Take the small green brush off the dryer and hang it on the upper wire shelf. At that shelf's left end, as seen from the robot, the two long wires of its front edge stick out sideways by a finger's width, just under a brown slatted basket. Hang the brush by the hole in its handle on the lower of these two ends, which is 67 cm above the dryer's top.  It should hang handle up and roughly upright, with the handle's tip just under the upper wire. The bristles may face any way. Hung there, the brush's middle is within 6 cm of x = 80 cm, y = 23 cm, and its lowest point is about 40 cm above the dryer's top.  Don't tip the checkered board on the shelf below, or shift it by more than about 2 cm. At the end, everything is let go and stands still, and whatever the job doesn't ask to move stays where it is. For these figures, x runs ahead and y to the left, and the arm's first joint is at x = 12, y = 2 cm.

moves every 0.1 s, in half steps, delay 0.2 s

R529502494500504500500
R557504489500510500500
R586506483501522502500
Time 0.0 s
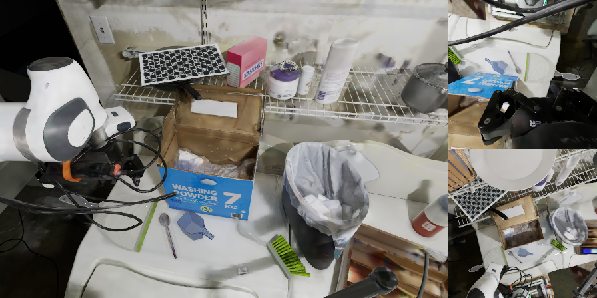C547 R435641349505600501400505507088e422570228

R604508480502532499500
R592508482502532499500
R589508481502538499500
R590510483504542498500
R577508488503536496500
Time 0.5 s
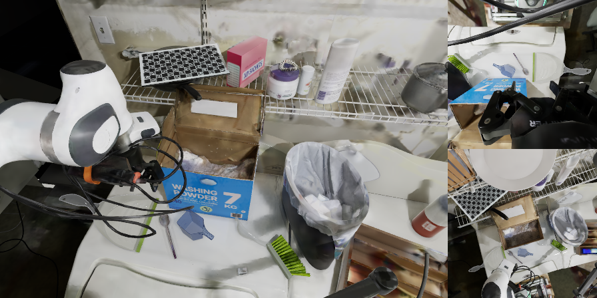C547 R449642346503600501403503524088e421570229

R583510487503540496500
R588510487501544497500
R577510488501538497500
R583508487501540497500
R590508487501542497500
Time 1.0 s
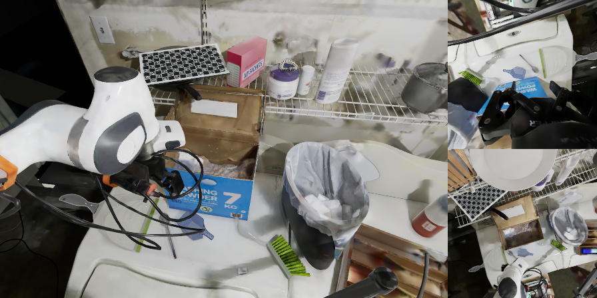C547 R463643343502600501412502547088e419569230

R578504489501536497500
R585502490499540498500
R592500491499544498500
R582498494499536498500
R588500493499540498500
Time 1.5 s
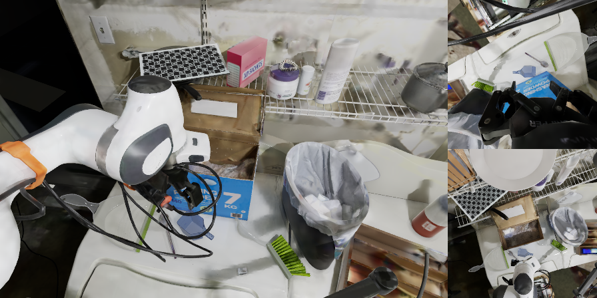C547 R476645340502600501425500567088e418568234

R594502490499542498500
R583500491499538498500
R589504490499540498500
R594508490499544498500
R581508492496536497500
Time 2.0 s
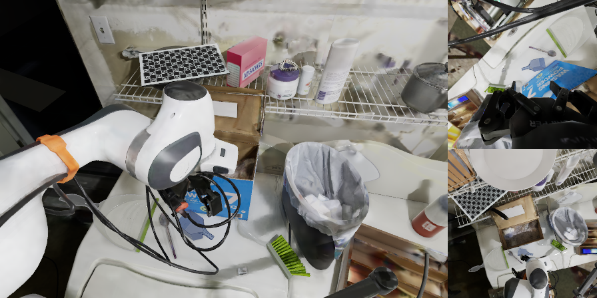C547 R490647338501600502443499582088e419566240

R587516489496540497500
R591520489496542497500
R579518491496536497500
R582526489497540499500
R587534489497544499500
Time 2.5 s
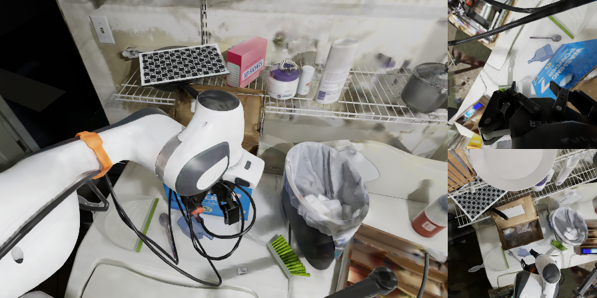C547 R503650335501600502465499594088e422564247

R574530491497538499500
R574542491497540499500
R573550494497544499500
R561544496499536498500
R559554497498540501500
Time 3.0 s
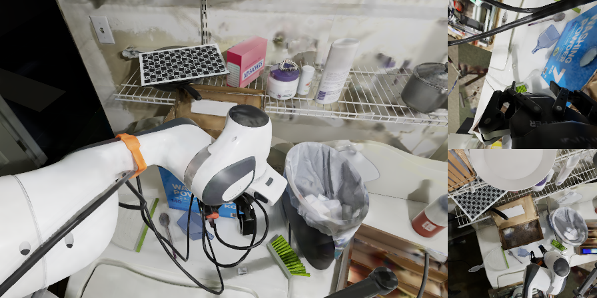C547 R515658333501600501488499599088e428563254

R555562497500544500500
R546552499501538502500
R540564500501538502500
R534572501501538502500
R532574501501536502500
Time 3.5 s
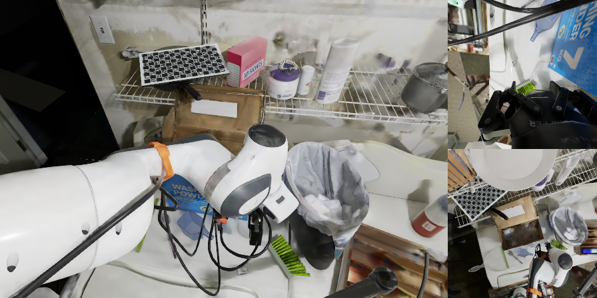C547 R523669331501600499511501599088e434563261

R523574502501528502500
R515568499501518502500
R509558500503512501500
R506546499503508501500
R504536498503506501500
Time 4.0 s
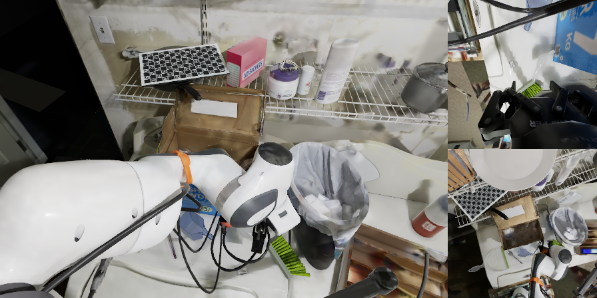C547 R527682332500600498525502597088e440564268

R504528498503506501500
R502522499504506500500
R502522499504506500500
R501520497
R501522497
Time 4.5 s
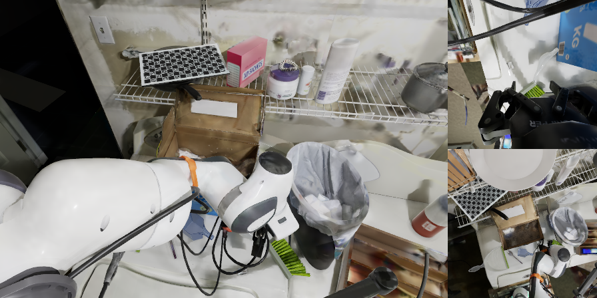C547 R528687332500600499526501596088e443565271

R501518497
R501512497
R501506497
R501502497
hold
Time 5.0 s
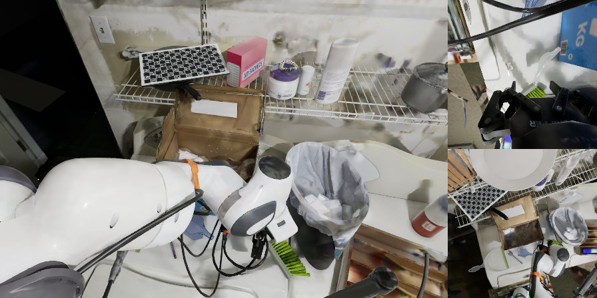C547 R528690332500600499527501596088e444565272

hold
hold
hold
hold
hold
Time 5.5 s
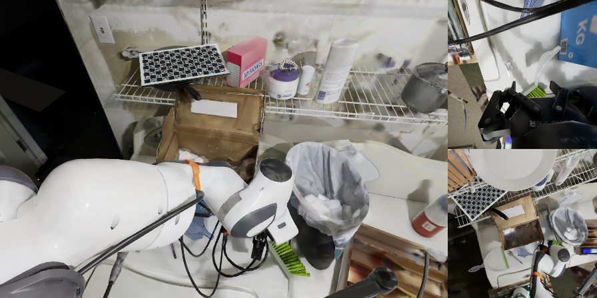C547 R529690331500600500529500596088e444565272

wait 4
R498516505500502500490
R497536513500504500490
R498552517500506500482
R499560521498506501490
R502560521496506502492
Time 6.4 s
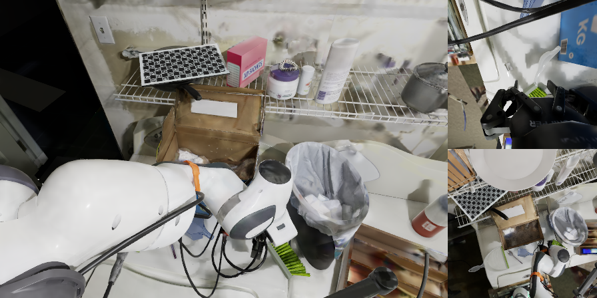C547 R528692332500600501530499595075e444565273

R503546519496506502500
R505538518497506499489
R504532516497506499489
R504530516497504499492
R503530514
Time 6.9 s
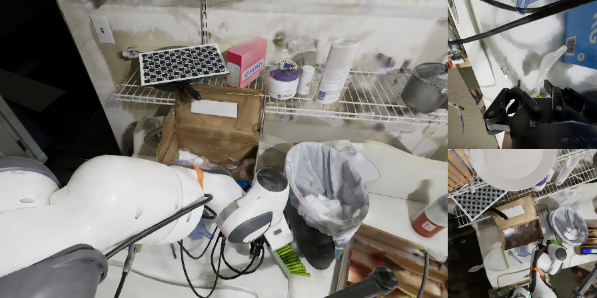C547 R528700333500600501531499595055e448567277

R503530514
R501530515
R500528513
R500522513
R502518513
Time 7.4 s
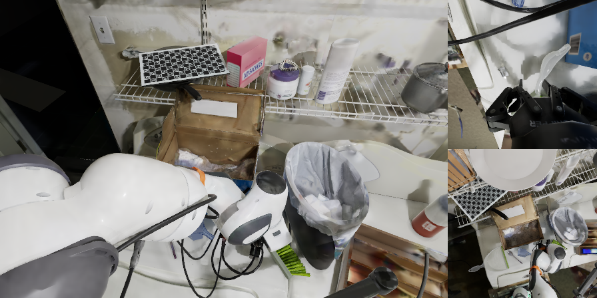C547 R528704333500600500532500595056e449568280

R502512513
R502510513
R502510513
R501510511
R501508511
R503506510
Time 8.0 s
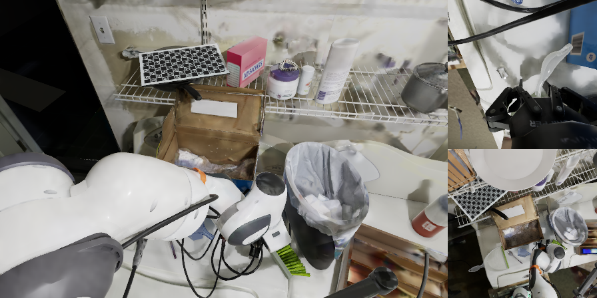C547 R528705334500600500532500595056e450568281

R504502507
R506500504
R504498500
hold
hold
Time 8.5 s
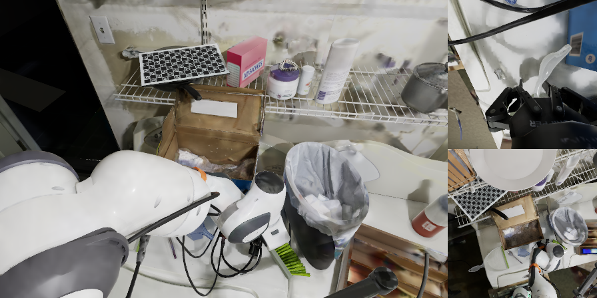C547 R528706335500600500533500594056e451569282

hold
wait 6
R498500496501500502460
R498498496501500502460
R499498498500500500460
R497498499500500500460
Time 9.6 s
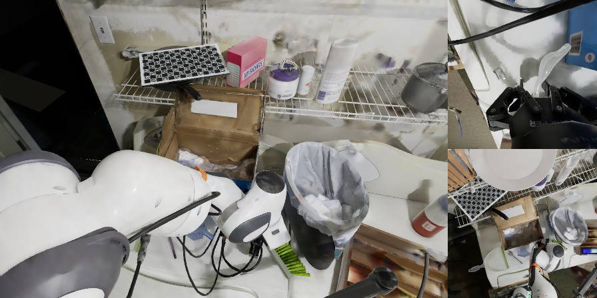C547 R529706335500600500533500594042e451569282

R498498501500500500468
R498498501500500500478
R498500501500500500487
R498500501500500500488
R498500501500500500488
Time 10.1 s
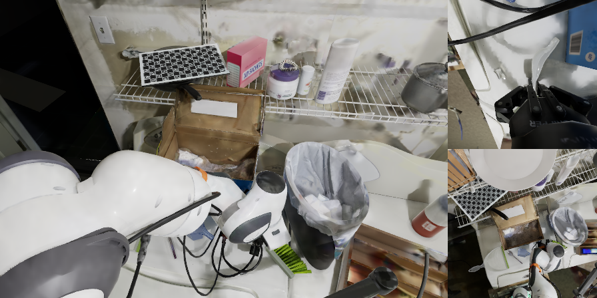C547 R528706335500600499533501594012e451569282

R498500501500500500488
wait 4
R494472492
R490446480
R478402471
R469368462
R455346465
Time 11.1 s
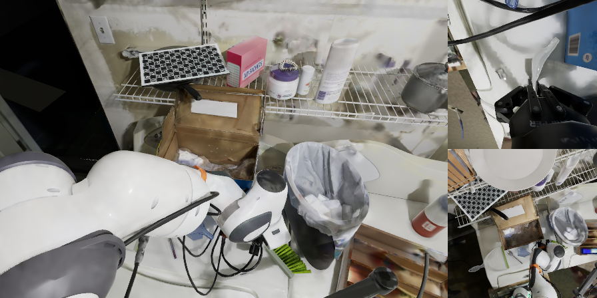C547 R527702334499600499533501594012e447567278

R441338472
R430342482
R425348489
R425354494505504493490
R428358496507508492490
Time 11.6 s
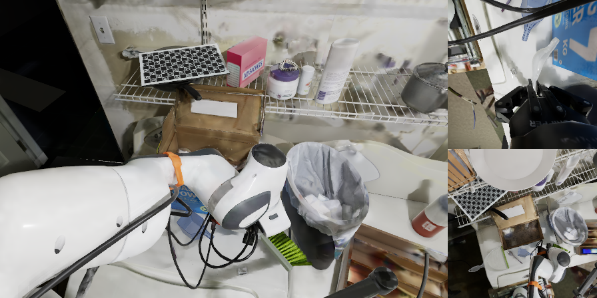C547 R518673331497600500533500594012e433563261

R429360498516514492490
R428362501522518491490
R422364511529524492490
R413368520538528494490
R405376529541530497490
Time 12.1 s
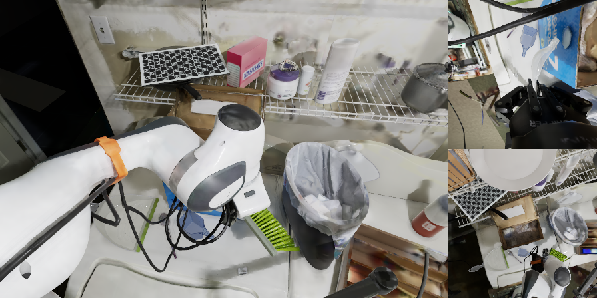C547 R506646333501599511540490591012e418566243

R398382534542530499490
R393392541542530499490
R391398547541532501490
R389408555542532503490
R390414561545532504490
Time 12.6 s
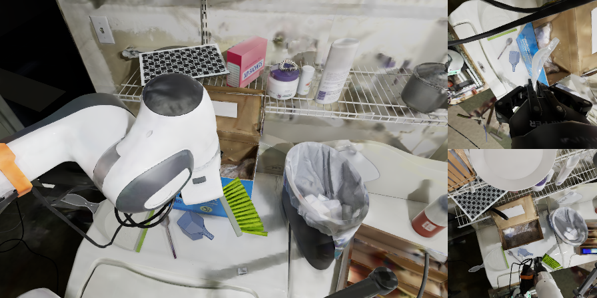C547 R487622340505594535555468577012e404574228

R404432563540528504490
R417446558536524504490
R429456554534522505490
R455472543527518504490
R456472545525518505490
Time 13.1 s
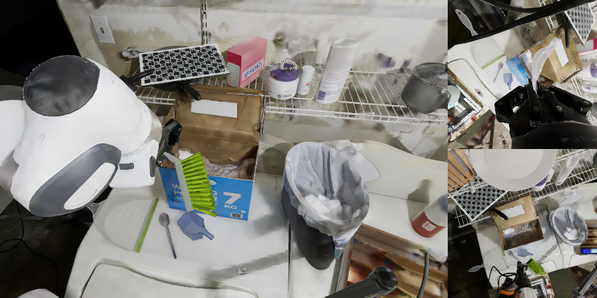C547 R467608350508584554566455559012e395583219

R450470548526518507490
R442464557529518508490
R454470546524514503490
R453468544525516505490
R450466546526516507490
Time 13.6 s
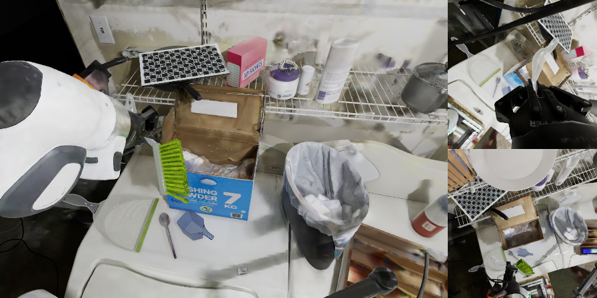C547 R456602358510575565573450547012e391587216

R442460553530518510490
R453468544524514508490
R451468545526514507490
R450466548527514509490
R442460553531516511490
